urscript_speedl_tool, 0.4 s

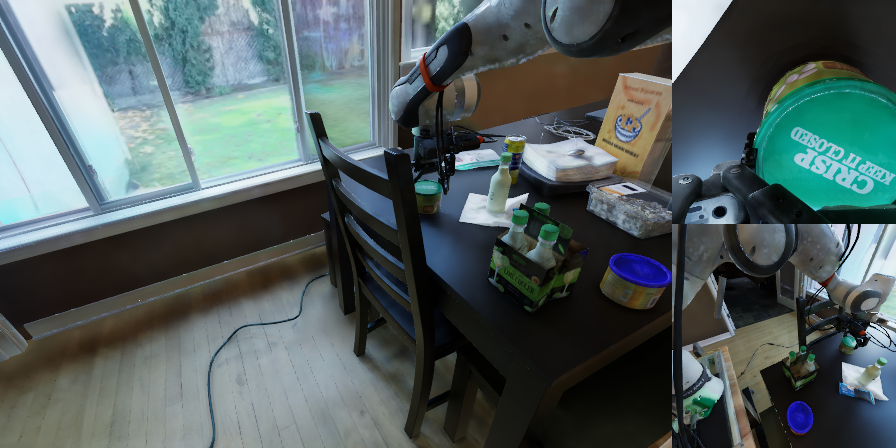R 214 434 797, 1 100 0, -97 1 -24, 82. Camera 494, -4 54 84, 100 8 0

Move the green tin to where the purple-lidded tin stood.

speedl(in_tool([-0.003, 0.003, 0.016, 0.00, 0.00, 0.00]), a=5)
rq_move(53)
